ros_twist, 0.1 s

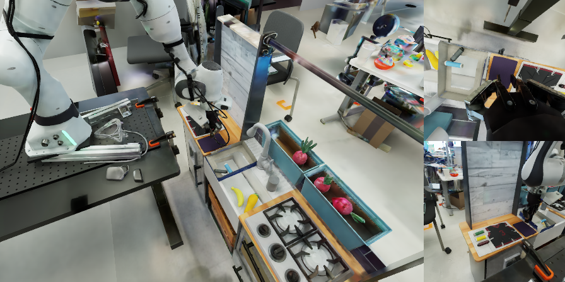R 534 -81 75, -3 1 -100, -28 96 1, 30. Camera 272 -754 811, 25 63 -74, 93 -38 0

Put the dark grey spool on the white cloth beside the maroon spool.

twist: {linear: {x: -0.032, y: -0.285, z: -0.004}, angular: {x: 0.00, y: -0.02, z: -1.49}}
gripper: {position: 0.030}
